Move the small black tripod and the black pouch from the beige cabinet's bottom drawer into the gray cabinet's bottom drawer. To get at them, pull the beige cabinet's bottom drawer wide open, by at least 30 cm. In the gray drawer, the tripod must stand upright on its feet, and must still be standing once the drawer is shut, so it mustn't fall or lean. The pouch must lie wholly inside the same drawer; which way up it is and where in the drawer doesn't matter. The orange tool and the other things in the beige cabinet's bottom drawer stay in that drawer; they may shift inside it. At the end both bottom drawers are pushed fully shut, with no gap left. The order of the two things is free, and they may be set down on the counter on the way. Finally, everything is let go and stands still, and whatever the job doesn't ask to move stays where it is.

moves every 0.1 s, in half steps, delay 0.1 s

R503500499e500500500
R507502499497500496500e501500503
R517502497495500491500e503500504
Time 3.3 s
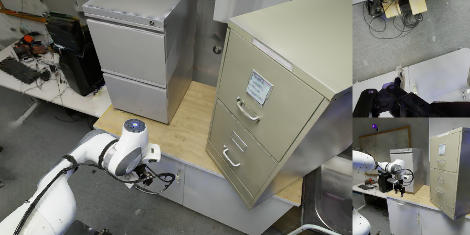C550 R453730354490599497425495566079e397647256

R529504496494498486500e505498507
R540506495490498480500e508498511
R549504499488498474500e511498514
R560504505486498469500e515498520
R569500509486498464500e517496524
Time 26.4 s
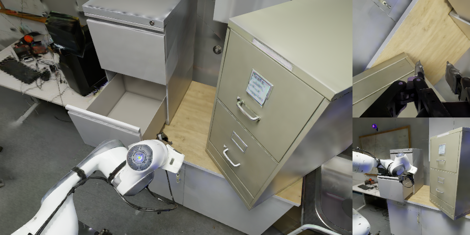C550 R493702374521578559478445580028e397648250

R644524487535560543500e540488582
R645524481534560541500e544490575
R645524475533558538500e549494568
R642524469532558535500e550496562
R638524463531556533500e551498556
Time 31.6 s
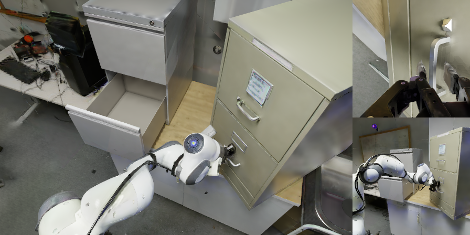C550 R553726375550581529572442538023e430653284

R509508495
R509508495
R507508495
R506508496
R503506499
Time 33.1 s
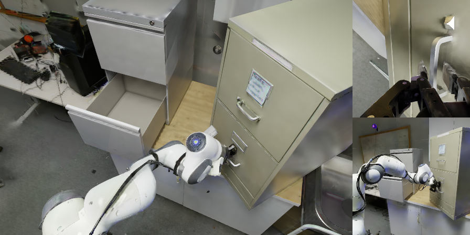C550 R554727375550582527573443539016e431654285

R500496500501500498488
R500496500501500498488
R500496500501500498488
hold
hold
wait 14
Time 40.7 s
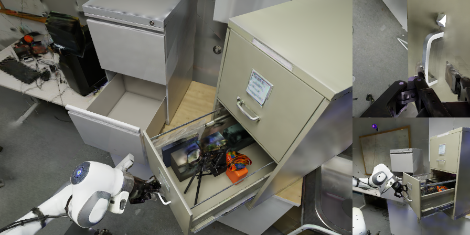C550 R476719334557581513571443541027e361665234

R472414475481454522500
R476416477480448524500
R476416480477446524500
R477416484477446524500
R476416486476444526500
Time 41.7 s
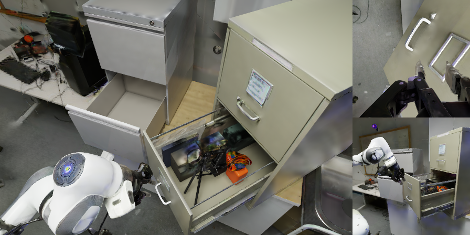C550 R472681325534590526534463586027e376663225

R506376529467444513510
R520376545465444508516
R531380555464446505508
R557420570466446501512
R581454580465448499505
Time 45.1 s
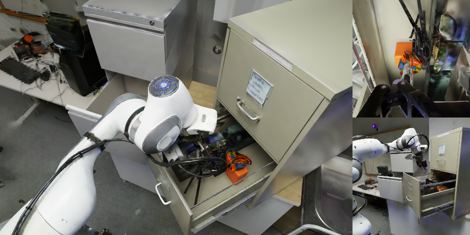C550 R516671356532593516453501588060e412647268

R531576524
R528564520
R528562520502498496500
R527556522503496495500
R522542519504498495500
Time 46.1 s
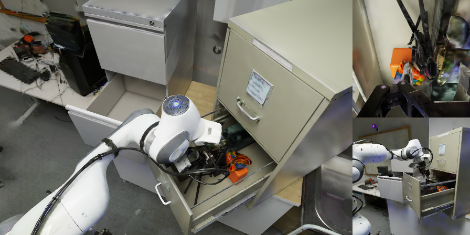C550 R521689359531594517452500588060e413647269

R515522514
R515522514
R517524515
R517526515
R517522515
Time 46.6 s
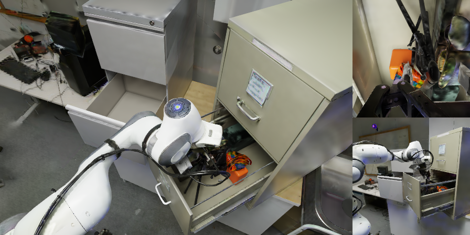C550 R522692360531594517452500588060e413647269

R514516513
R512512512
R510508512
R510506512
R510506512
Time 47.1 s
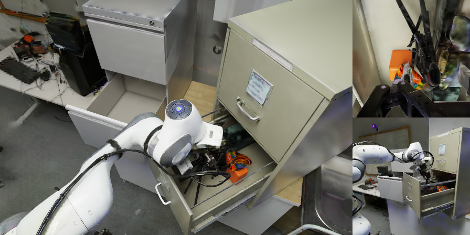C550 R523693360531593517452500588060e413647270

R509506509
R506506505
R503504504
hold
hold
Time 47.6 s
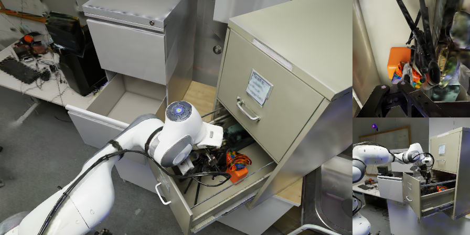C550 R524694361533593518452500587060e413647270

hold
hold
R498498499500500500460
R498498499500500500460
R498498499500500500460
R498498499500500500460
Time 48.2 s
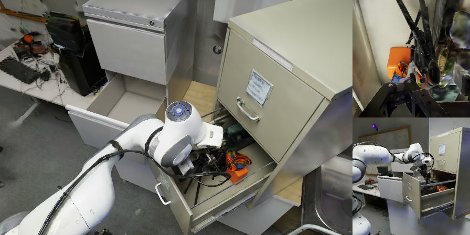C550 R524694361533593518452500587038e413647270

R498498499500500500462
R498498499500500500467
R498498499500500500467
R498498499500500500467
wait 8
R489452495502500496490
R480406490503500493490
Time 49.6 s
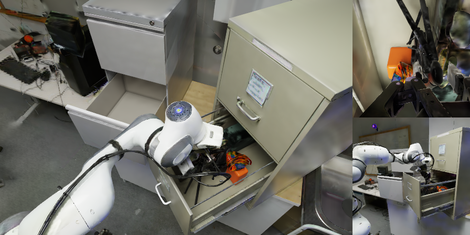C550 R524694361533593518451500587033e413647270

R471364486505500489490
R465338481504502487490
R464332478503502486490
R468336478503504486490
R472342480503506486490
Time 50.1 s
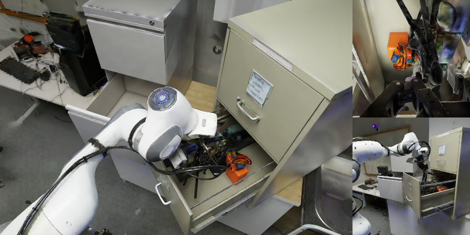C550 R517667359539588525449498586033e409646265

R477346482503508486490
R479346483503510486490
R480344486503510486490
R482344487503510486490
R484342488503510486490
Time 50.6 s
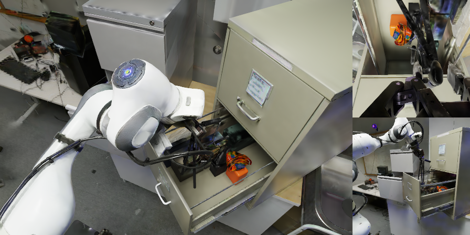C550 R511641356546584529449498586033e408646264

R488342492503510486490
R491344496503510486490
R505390503498510490490
R516434508497508492490
R526472515495508496490
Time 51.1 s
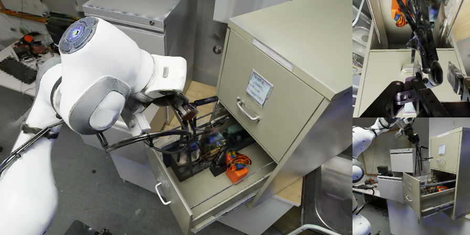C550 R504615352552579532450497587033e411647271

R527490513495506497490
R522496509495506497490
R518494504496504498490
R513490502
R507484499
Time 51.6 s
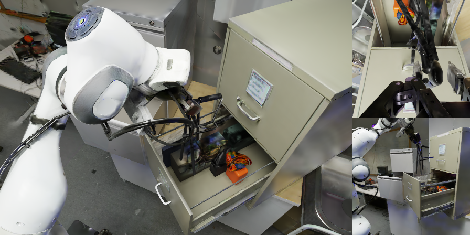C550 R507615354553580529452499588033e415648278

R499482497
R495484496
R495490497
R496496498
hold
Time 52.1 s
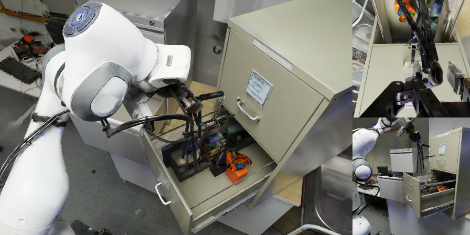C550 R507613354554579529453500588033e417649280

R502504501
R502506501
R500504500
R501504498
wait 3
R486504529501496498490e492498498
R443508608503482495490e484500510
R372514714505462489490e473502529
R385510691507468490490e476502526
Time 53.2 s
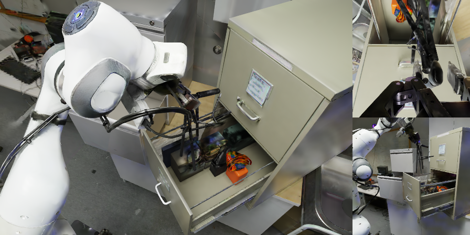C550 R501614365553578533446502584033e416649282

R313520752511458487490e466504539
R367512673511472492490e474502525
R278518724514456489490e460504532
R336512656512470493490e470502521
R241518690517456493490e455504525
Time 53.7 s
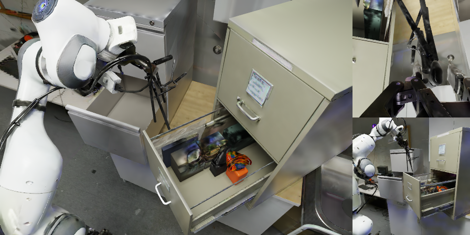C550 R471618402547574548427503568033e411650288

R310512630513470495490e468502516
R236518641516458494490e456504518
R317510593512472497490e471502510
R284514589514468498490e464502509
R319510566513474500490e472502507
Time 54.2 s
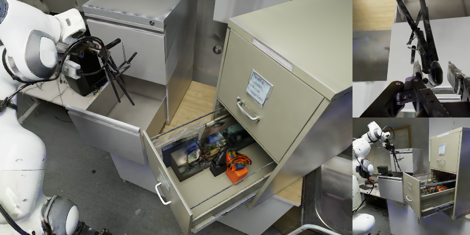C550 R427622428535569563412502547033e403650292

R376504544512484499490e481502502
R438498523508494502490
R485494513506500501490
R503490508506502501490
R503490508506502501490
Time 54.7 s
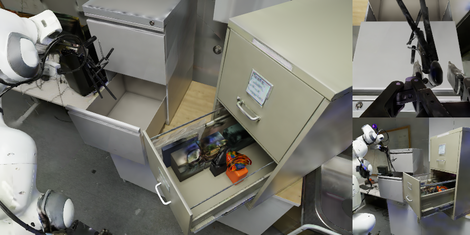C550 R408624434529568568407502538033e400651293

R500490509507502503490
R499494506505502503490
R500498504
hold
hold
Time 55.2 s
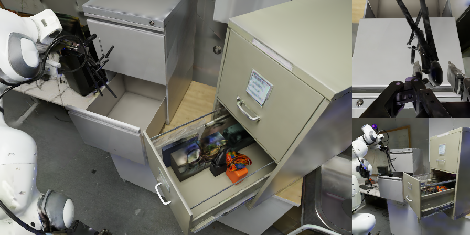C550 R408623435529566569408500538033e400651293

hold
hold
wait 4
R499528506495500502490
R502556514491500505490
R505582522487498505490
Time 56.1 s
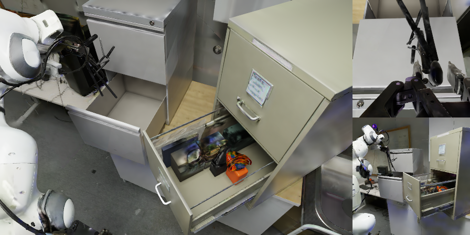C550 R408625435529566569408500539033e400651293

R504570520488498506490
R503574521489498508490
R503578521488498510490
R503588526486498511490
R503570521489498508490
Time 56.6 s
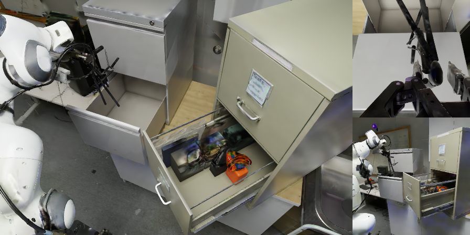C550 R410641439528573563408502539033e401651294

R502572523489498508490
R502576523488498510490
R501586525486498511490
R501566521488498510490
R501570521487498509490
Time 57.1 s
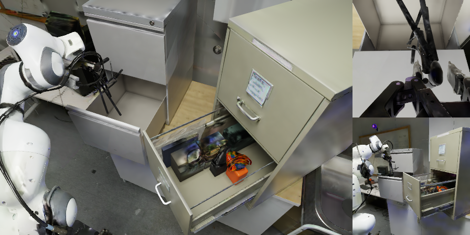C550 R411655443526578556408502539033e402652296

R499574520487498509490
R498582519484498510490
R498592517484496510490
R499596515481496511490
R500592513484496510490
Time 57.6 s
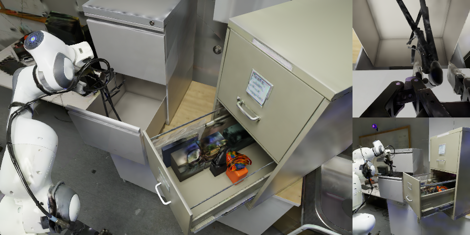C550 R412671445523584549408502540033e402653300

R500592513482496509490
R500592513482496509490
R498590513481496511490
R498592513484494510490
R498594513484494510490
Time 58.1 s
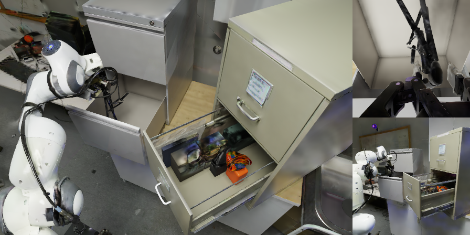C550 R413686447520589541409502541033e403655303

R497578510487494509490
R497574510492494507490
R497568510495494506490
R497554507497494505490
R496550505497496505490
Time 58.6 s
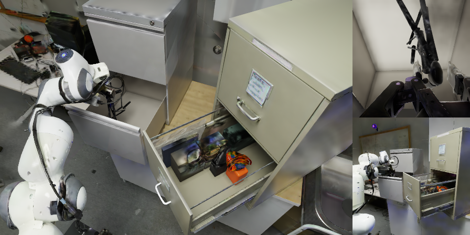C550 R414702449518592536409502540033e403657307

R496542503497496505490
R496538503497496505490
R496530503497496505490
R495526502
R495524502
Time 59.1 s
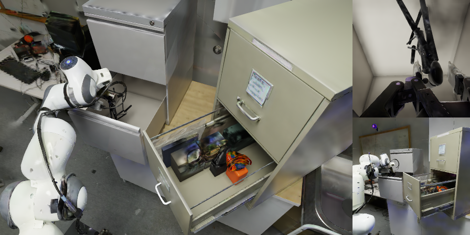C550 R414709450518592536408502540033e404657307

R494522499
R494522499
R496520500
R496520500
R496514498
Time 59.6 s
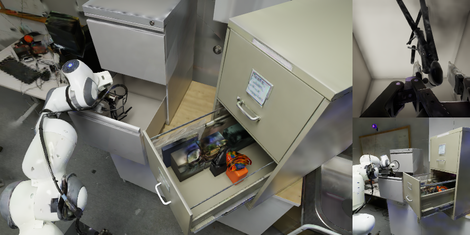C550 R414713450517592536408502539033e404657307

R495512497
R495512497
R495510497
R493510497
R493510497
R493510497
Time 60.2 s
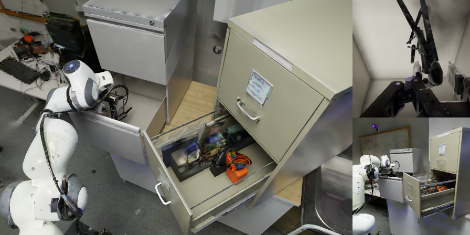C550 R414713451517592536408501539033e404657307

R491510496
R491510496
R491510496
R493510497
R493510497
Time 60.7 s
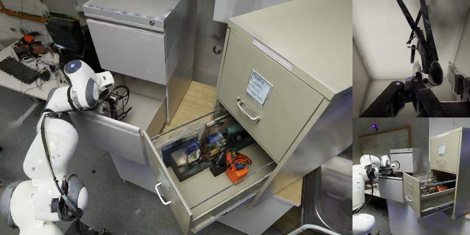C550 R414713451516592536408501538033e404657307

R493510497
R493508497497500501514
R493506497497502501505
R493506497497502501513
R499500497498502499508
R506488501501502498520
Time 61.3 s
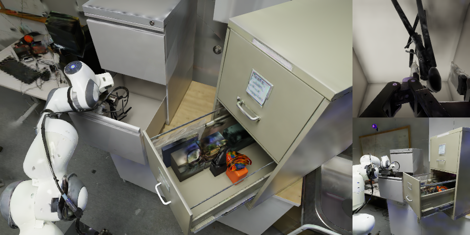C550 R412716450514593535407500538046e404657307

R508482502502502496513
R508482502502502496511
R508482502
R508482502
R508482502
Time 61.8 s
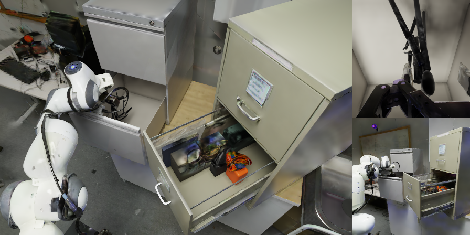C550 R412715450514593535407500538060e404657307

R508482502
R508484502
R509488500
R507494499
R505500498
hold
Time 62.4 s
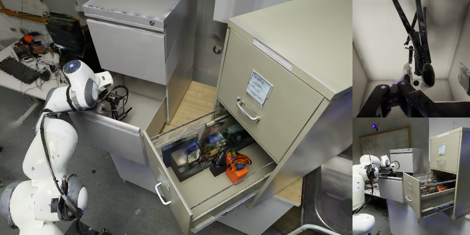C550 R413713450515592536408501538060e404657307

hold
hold
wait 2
R495474491
R491448482
R488422474
